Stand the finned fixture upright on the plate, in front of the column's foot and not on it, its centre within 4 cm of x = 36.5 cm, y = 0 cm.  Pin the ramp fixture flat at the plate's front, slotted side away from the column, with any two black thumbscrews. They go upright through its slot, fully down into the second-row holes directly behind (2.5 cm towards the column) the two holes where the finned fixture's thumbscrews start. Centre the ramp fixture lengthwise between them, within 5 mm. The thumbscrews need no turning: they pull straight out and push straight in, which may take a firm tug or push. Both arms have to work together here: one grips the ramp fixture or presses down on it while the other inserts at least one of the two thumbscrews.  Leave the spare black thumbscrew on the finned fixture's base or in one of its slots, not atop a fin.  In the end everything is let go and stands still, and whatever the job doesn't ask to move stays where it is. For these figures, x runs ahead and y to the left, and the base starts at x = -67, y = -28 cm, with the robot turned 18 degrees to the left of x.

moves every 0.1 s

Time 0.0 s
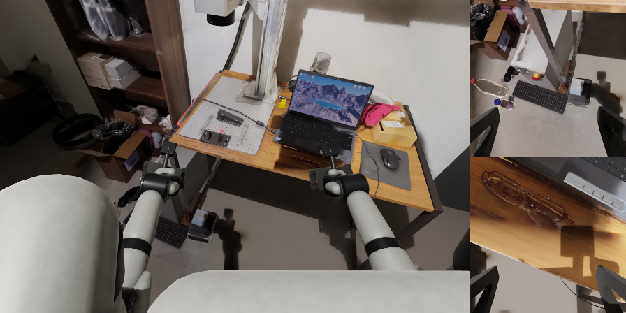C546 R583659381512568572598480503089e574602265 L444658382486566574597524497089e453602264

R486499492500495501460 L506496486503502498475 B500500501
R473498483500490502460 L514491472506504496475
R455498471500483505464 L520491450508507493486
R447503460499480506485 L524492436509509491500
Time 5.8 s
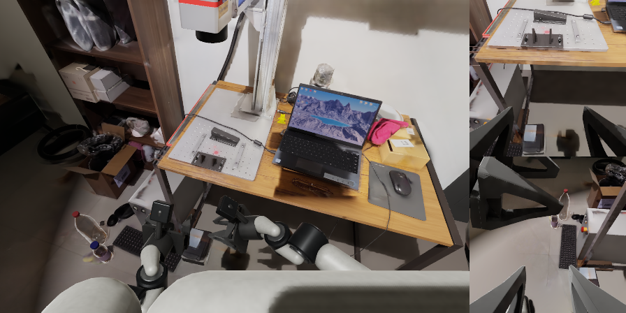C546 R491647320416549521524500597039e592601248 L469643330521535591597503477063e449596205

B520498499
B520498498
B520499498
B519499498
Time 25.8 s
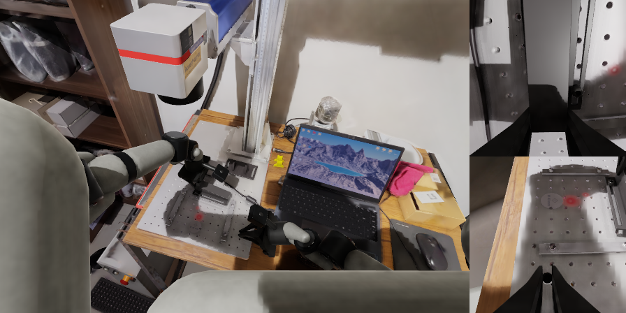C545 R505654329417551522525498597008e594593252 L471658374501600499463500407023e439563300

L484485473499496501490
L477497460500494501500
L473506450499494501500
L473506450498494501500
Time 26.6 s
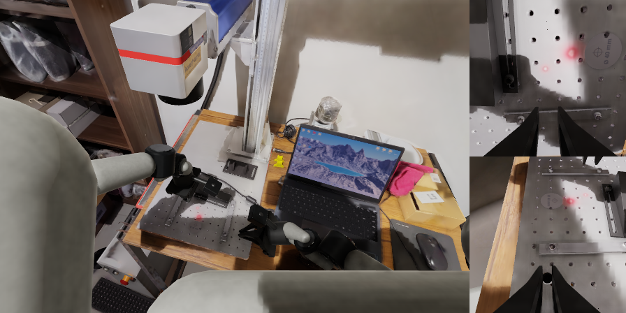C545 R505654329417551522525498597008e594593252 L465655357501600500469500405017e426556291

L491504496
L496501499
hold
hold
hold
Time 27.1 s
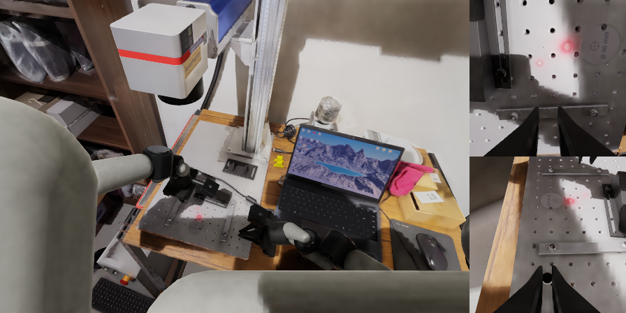C545 R505654329417551522525498597008e594593252 L463655357500600499470499405017e425556290

L505498512500501500532
L510495524500502500532
L511494520500503500519
L514491521502504499500
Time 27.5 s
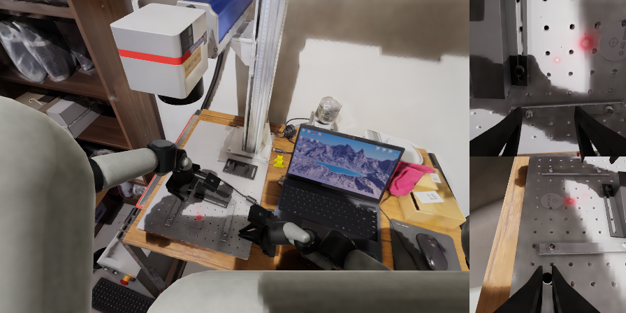C545 R505654329417551522525498597008e594593252 L465655362500600499469499405047e429558294

L511494518501503500500
L508496518500502501500
L509495515
L508495514500503500500
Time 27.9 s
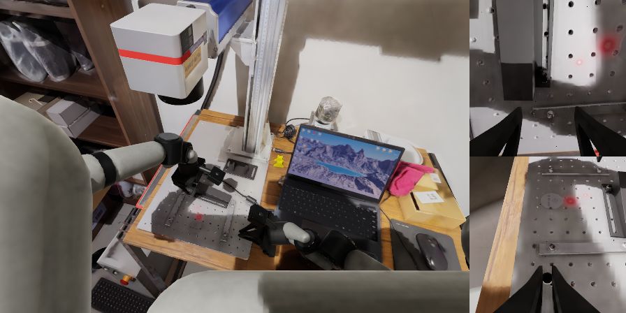C545 R505654329417551522525498597008e594593252 L468654368499600499467499406048e433559297

L506496511
L505496510
L505496509
L505496509501502500500
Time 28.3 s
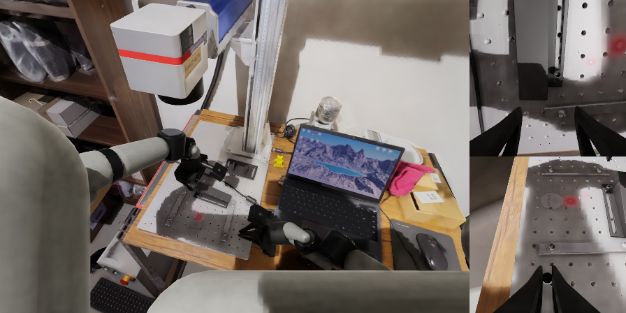C545 R505654329417551522525498597008e594593252 L469653371499600499466499406048e435560299

L504496508
L504496508
L502497506
L502497503
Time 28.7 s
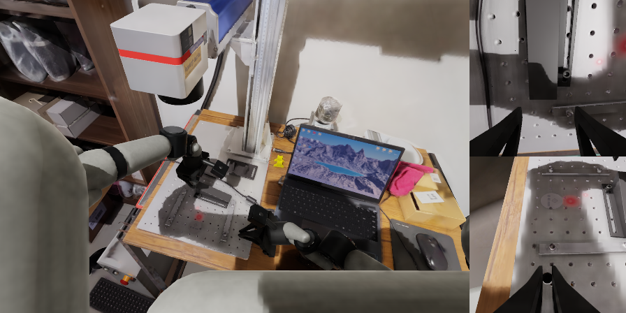C545 R505654329417551522525498597008e594593252 L470653373500600500465500406048e437560300

L501498501
L501498501
L501498501
L501498501
L501498501
hold
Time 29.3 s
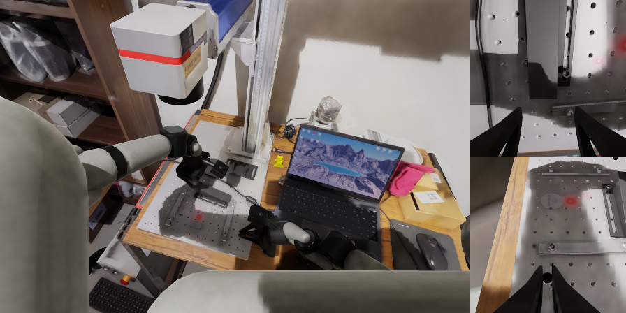C545 R505654329417551522525498597008e594593252 L470653373499600500465499406048e437560300

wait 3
L500509500
L501515500499499501500
L502518498
L503517496
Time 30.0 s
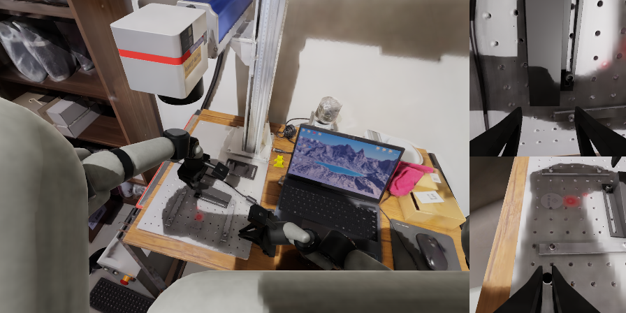C545 R505654329417551522525498597008e594593252 L470656374498600499465498406048e439562301

L501513498
L500511500
L500509499
L501509499
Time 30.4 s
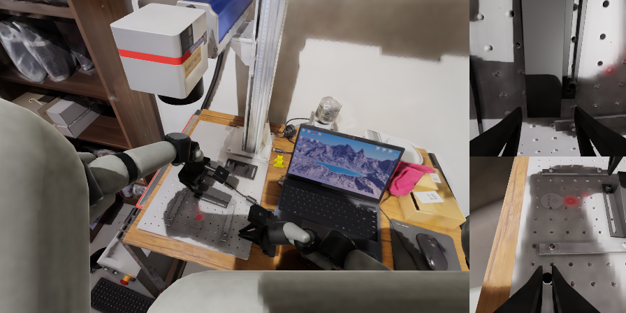C545 R505654329417551522525498597008e594593252 L470660373498600498465498406048e441564301

L500509499
L500509499
L501508499
L501506499501499499491
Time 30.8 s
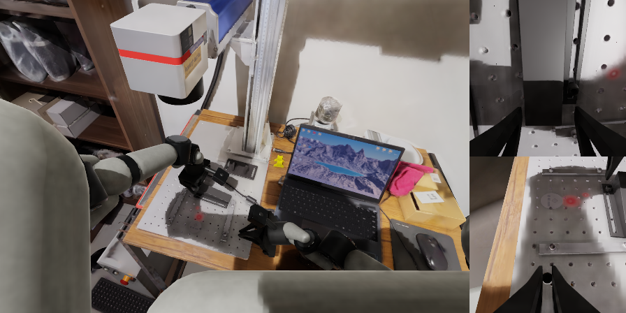C545 R505654329417551522525498597008e594593252 L470662373498600499465498406046e442565301

L501504500501499499491
L500503499500499500482
L500502499500500500482
L500502499500500500483
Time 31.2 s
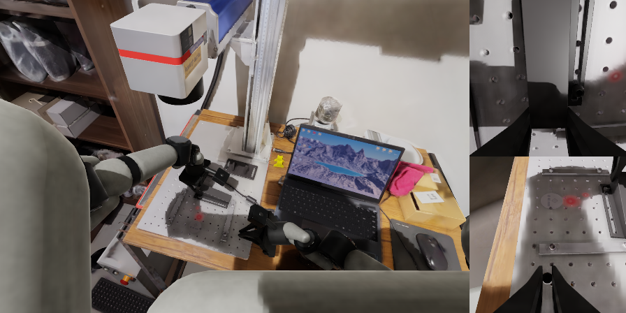C545 R505654329417551522525498597008e594593252 L470662373498600499465498406029e442565301

L499502499500499500487
L499502499500499500491
L500502499500500500491
L500501499500500500491
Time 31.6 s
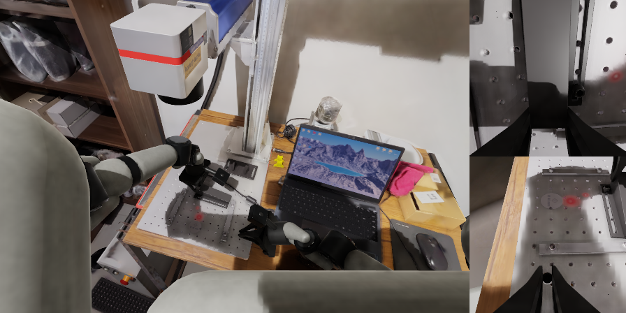C545 R505654329417551522525498597008e594593252 L470662374499600499466499406029e442565301

L500501500
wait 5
L496497498500499501490
L493493498499498501490
L493483494
L491475491
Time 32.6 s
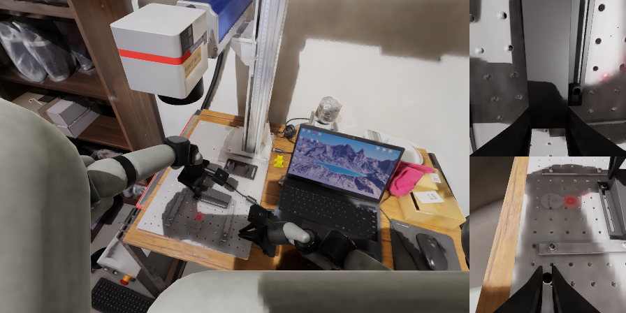C545 R505654329417551522525498597008e594593252 L470660371499600498467498406029e438563299

L485480478501498501490
L477491466501496501490
L471501456499496501490
L470502455499495501490
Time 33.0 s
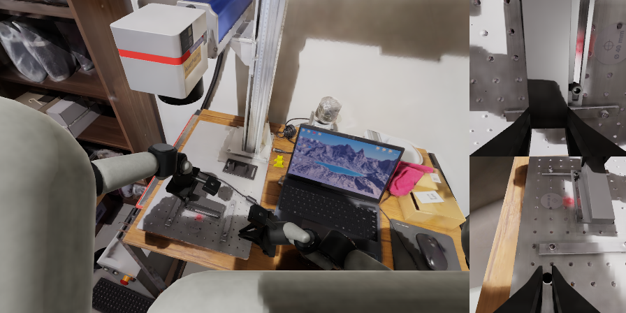C545 R505654329417551522525498597008e594593252 L462657357499600498471498404029e427558292

L478501467500496501490
L485504477
L492507491
L500508499
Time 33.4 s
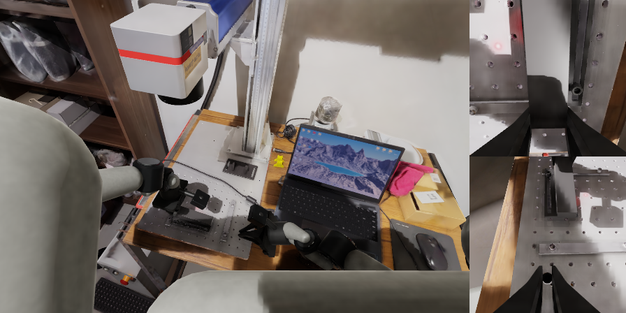C545 R505654329417551522525498597008e594593252 L456659349497600498475497403029e422555287

L503505503
L503500502
L502497504
L502496504
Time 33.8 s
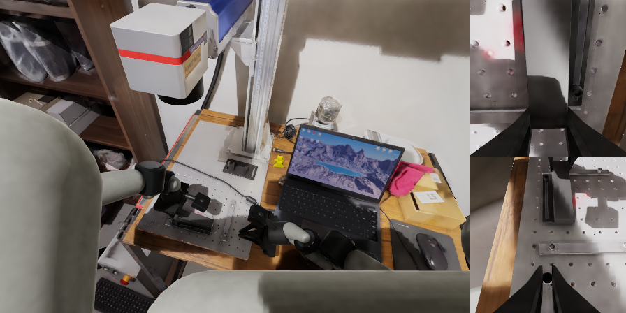C545 R505654329417551522525498597008e594593252 L456661348497600497475496403029e422557287

L502496504
L502496504
L501497504
L501497503
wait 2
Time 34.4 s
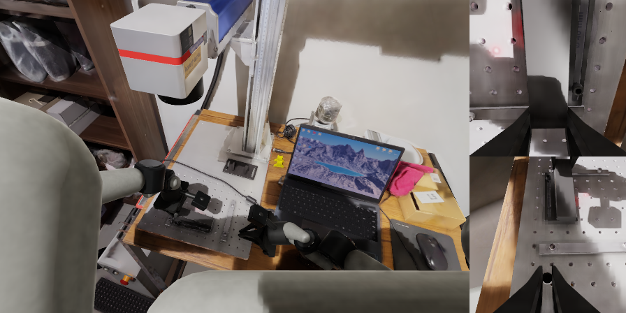C545 R505654329417551522525498597008e594593252 L456661349497600498474497403029e422556287

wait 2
R486501504502500501492 L499502499500499500490
R472502508503500502492 L498503499
R462503508503500504492 L499504499
R465500511504501504492 L499504500
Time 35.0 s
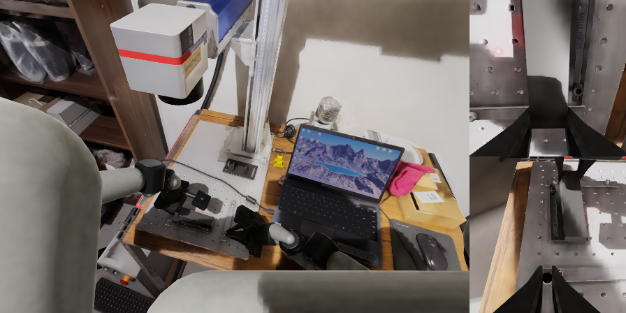C545 R496656329416548523525498597008e587598253 L456660349497600498474497403029e422556287

R477499510503501502492 L500503499
R480500507503500501492 L499503499
R482502507 L499503500
R481502506502500501492 L500504500
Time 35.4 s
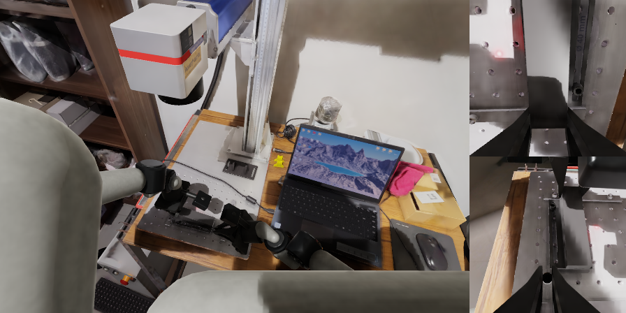C545 R486656332414546524525495597008e580601255 L457661349498600498474498403029e423557287

R484500506 L499504499
R491501505502501501492 L499503499
R493502504 L499502500
R494505504 L499502500
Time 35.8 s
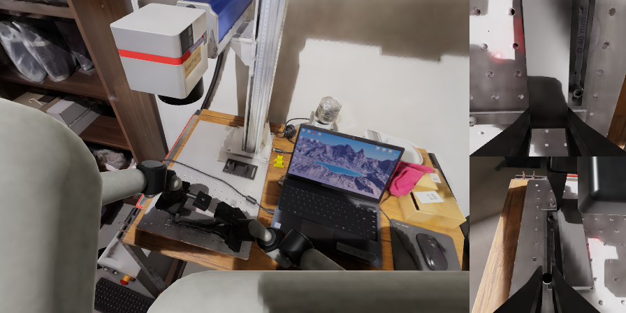C545 R482656334414544526526495596008e576602256 L457661349498600498474497403029e423557287

R494506504
R495503504
R497504505
R498506504
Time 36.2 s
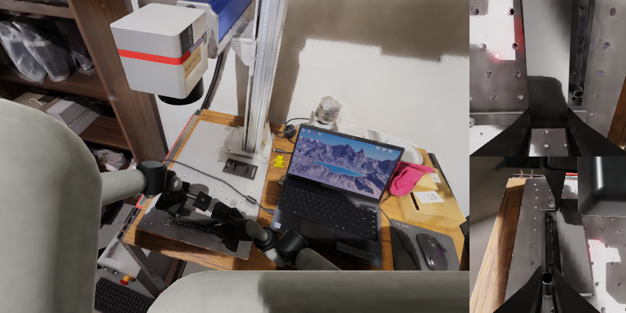C545 R480658335414544526526495596008e574603258 L457662349498600498474497403029e423557287

R500505503
R500502503
R501501502
R501501502
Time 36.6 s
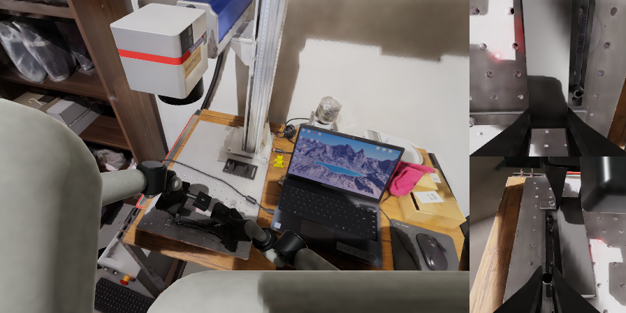C545 R480659335414543526526495596008e573603258 L457662349498600498475497403029e423557287

R501501501
R502501501
hold
R501502501
R501503501
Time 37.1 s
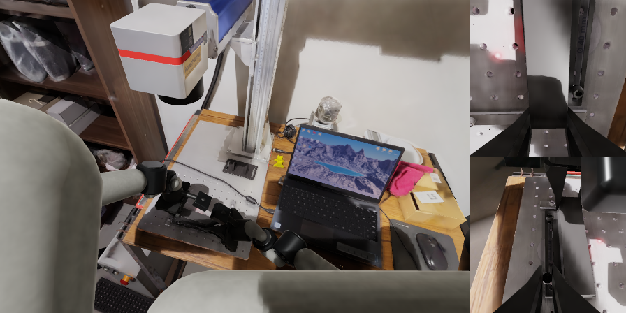C545 R480659335414544526526494596008e573603258 L457662349498600498475497403029e423557287

R502505501501500500492
R501505500
R501505500
R500504501
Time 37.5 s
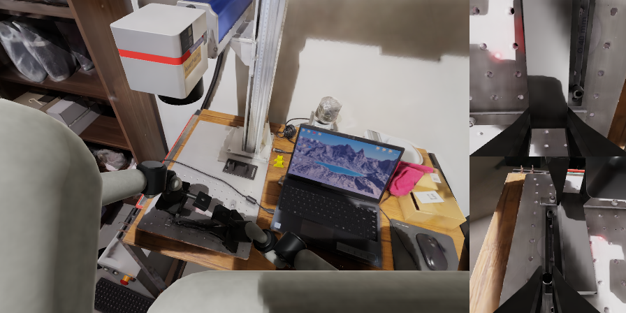C545 R480661335413543526525493597008e573603258 L457662349498600498475498403029e423557287

R500505501
R501505501
R502506502
R503505504
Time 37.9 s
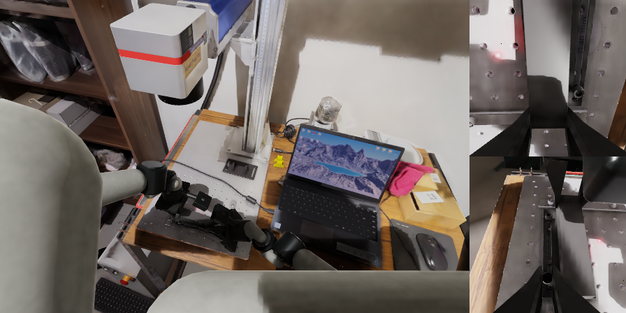C545 R480661336413542526526493596008e572603259 L457662349498600498475498403029e423557287

R504507502
R505508499499501498492
R504507498
R503506498
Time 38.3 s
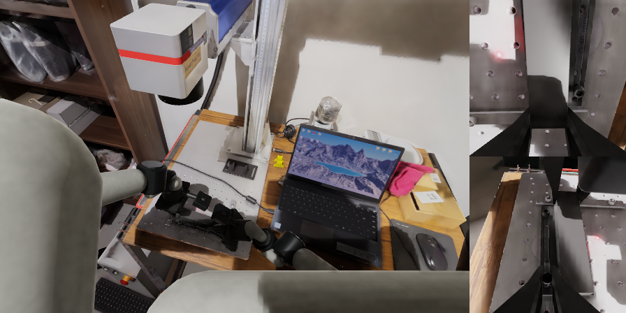C545 R480662337414543527526492596008e572603259 L457662350498600498475498403029e423557287

R503505498
R503505498
R503505498
R503505498
R503505499
R503504500
R503504500
R502504499
R502504499
R502504500
R502503500
R502503500
R502503500
R502504499
R502504499
R502504499
R503505499
R503506498499500498492
R503507497
R504508497
R504508496
R505508495
R506508494
R505508495497500497492
R504508496495500496492
R503509496494500495492
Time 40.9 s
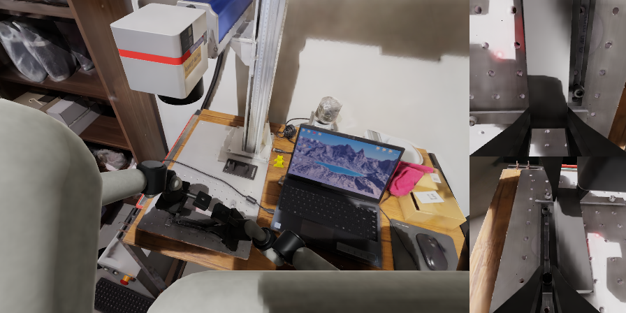C545 R480662337415546526526494596008e572603259 L457662350498600498475498403029e423557287

R503509497494500495492
R503509496494500495492
R503509496494500496492
R503509497495500497492
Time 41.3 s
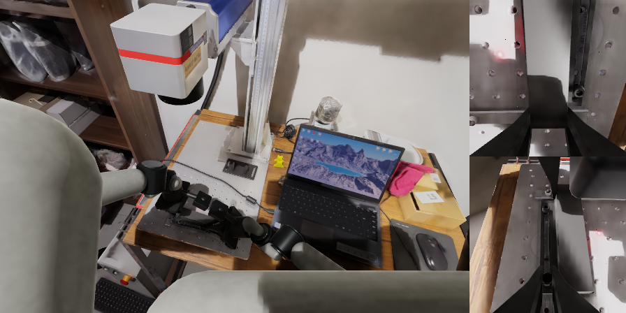C545 R480662337417550523525497597008e572603261 L457662350498600499475498403029e423557287

R503510497496500498492
R503510496497500498492
R503510496497500498492
R503510496498501498492
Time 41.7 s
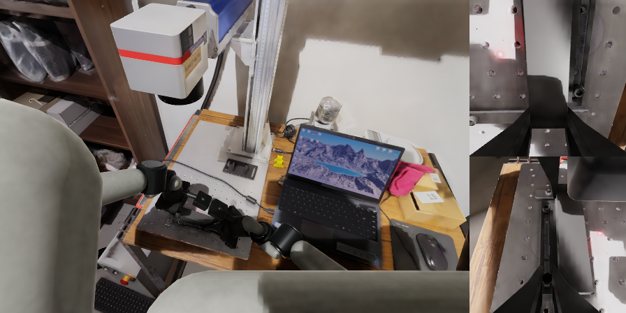C545 R480662337417550522525498597008e572603261 L457662350498600499475498403029e423557287

R503510496
R503510496
R504510496
R503510496
R503510496
R503510496
R503510496
R503510496
R503510496
R503510496
R504508497500501500492
R504507497502501503492
R504505497503501504492
R503504498503501504492
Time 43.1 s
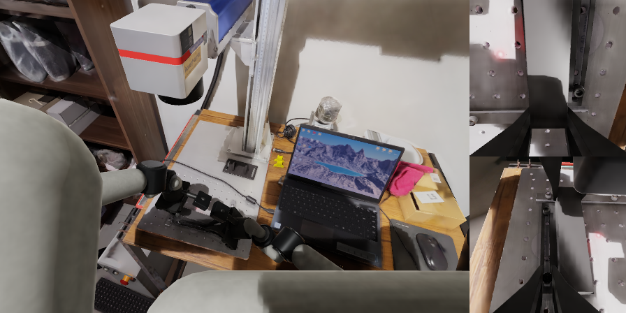C545 R480662337414546524525495597008e572603260 L457662350498600499475498403029e423557287

R503504498
R503504498
R502504499
R502504499
R502504498
R502504498
R502504498
R502504498
R502504498
R502504498
R502504498
R502504498
R502504499
R502505498
R502506497
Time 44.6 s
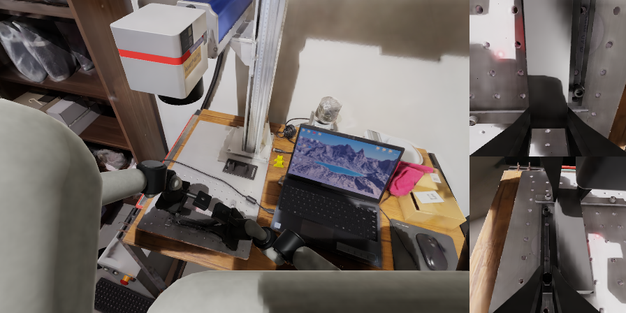C545 R480662337414544525525494597008e572603260 L457662350498600499475498403029e423557287

R502507497
R502507496
R502507496
R503508495
R504508494
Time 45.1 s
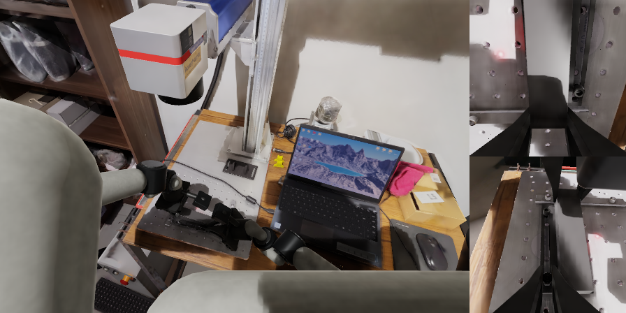C545 R480662337414543526525494596008e572603260 L457662350498600499475498403029e423557287

R504508494
R504508494496500497492
R503508495495500496492
R503508495494500495492
